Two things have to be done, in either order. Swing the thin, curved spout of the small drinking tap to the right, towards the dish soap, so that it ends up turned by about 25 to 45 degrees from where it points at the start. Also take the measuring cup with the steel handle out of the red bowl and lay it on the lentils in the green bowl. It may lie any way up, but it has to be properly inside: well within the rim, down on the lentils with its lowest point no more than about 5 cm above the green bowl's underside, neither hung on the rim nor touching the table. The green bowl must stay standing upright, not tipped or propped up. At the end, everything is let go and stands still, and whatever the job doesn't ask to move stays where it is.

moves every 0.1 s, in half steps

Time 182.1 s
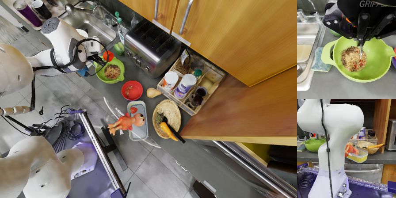C572 R431663358517596521423499564003e413539246

R505500494
R504498495
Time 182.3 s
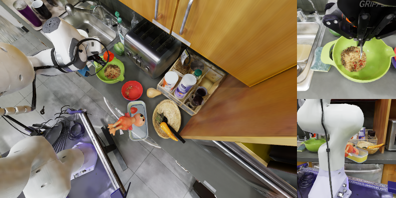C572 R432663358517597520423500564003e414539246

R502498493
R502498496
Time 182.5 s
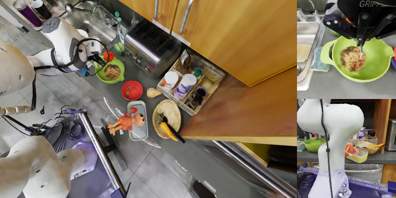C572 R432663358517597520423500564003e414539246

R502496496
R502496496
R500496497
R500496497
R500496497
R506526495500500497497
R511556494502500496497
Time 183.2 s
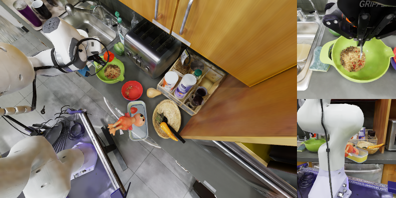C572 R433664358519596520423502564003e414539246

R512580493
R505596496505504504497
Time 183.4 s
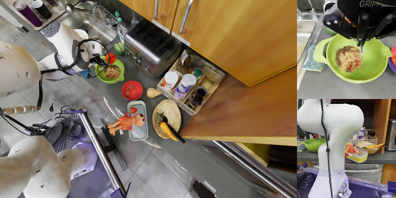C572 R435668356522596519423505564003e417540248

R497596502506504508497
R488588507504502509497
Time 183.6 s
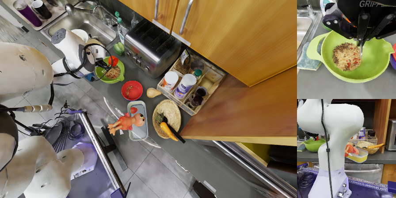C572 R437674355522596520423505564003e421542251

R482570509504502509497
R478556511504502509497
